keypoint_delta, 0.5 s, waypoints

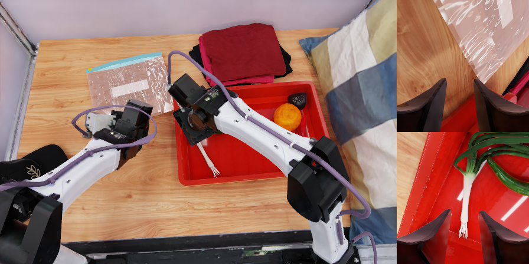R 2 781 330, -18 95 26, 84 2 53, 35. L -168 793 376, -24 74 63, 18 -61 77, 34. Camera 866, 0 92 40, 100 0 0

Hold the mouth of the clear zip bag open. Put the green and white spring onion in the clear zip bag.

R504491501508501511502499503 L508548532464489493490492506
